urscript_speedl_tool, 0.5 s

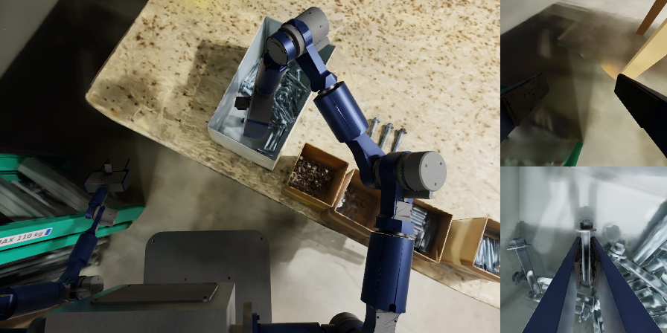R 8 718 283, -13 99 -2, 20 5 98, 8. L -578 1257 306, -3 66 75, 100 2 3, 86. Base. Camera 735, 0 97 22, 100 0 0

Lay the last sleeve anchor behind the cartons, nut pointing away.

speedl(in_tool([-0.003, 0.000, -0.026, 0.01, -0.01, 0.01]), a=5) # right
rq_move(255) # right
speedl(in_tool([0.000, 0.000, 0.000, 0.00, 0.00, 0.00]), a=5) # left
rq_move(0) # left
set_base([0.000, 0.000, 0.000])
